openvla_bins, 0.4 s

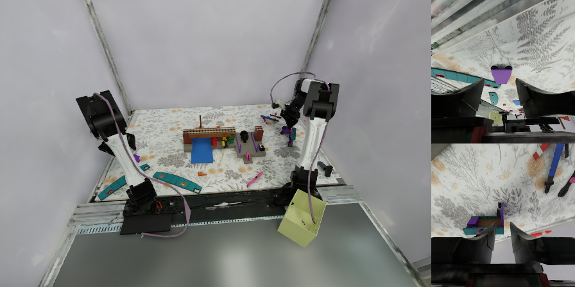R 420 -106 1041, -26 63 73, 35 -65 68, 33. L -439 49 907, -3 73 68, 31 -64 70, 81. Camera 707, 0 -73 -69

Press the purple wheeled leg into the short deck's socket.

129 128 129 128 128 127 96 128 128 128 128 128 128 239
